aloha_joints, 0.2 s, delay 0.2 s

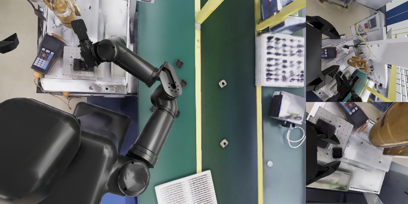R joints 111 -166 -98 -94 -124 50 -66, 395 100 29, 29 24 -93, 65 -76 0, 64. L joints 20 36 67 -150 133 87 55, 311 332 239, 82 -14 -56, -16 -99 1, 94. Camera 193 -141 850, 7 -17 -98, 33 -93 18
[0.340, 0.632, 1.169, -2.612, 2.321, 1.522, 0.953, 1.00, 1.936, -2.889, -1.708, -1.649, -2.168, 0.867, -1.149, 0.68]

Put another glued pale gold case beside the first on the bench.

[0.340, 0.632, 1.169, -2.612, 2.321, 1.522, 0.953, 1.00, 1.950, -2.885, -1.702, -1.648, -2.145, 0.859, -1.135, 0.26]
